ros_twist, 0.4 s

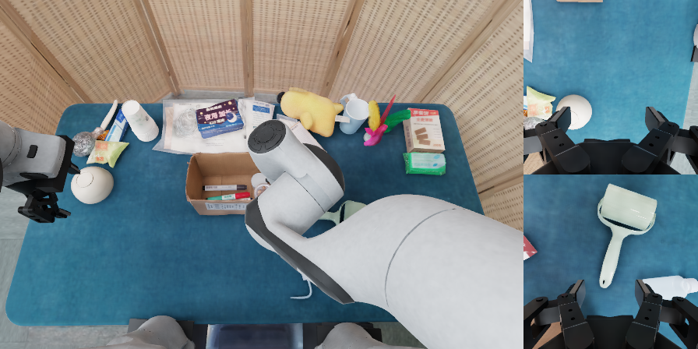R 367 -118 144, -4 -34 -94, -99 -13 9, 58. L 321 396 292, -1 1 -100, -100 -6 1, 85. Camera 153 0 855, 37 0 -93, 3 -100 2

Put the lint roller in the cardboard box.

right_twist: {linear: {x: -0.004, y: -0.025, z: -0.043}, angular: {x: -0.03, y: -0.10, z: -0.29}}
right_gripper: {position: 0.058}
left_twist: {linear: {x: 0.000, y: 0.000, z: 0.000}, angular: {x: 0.00, y: 0.00, z: 0.00}}
left_gripper: {position: 0.085}
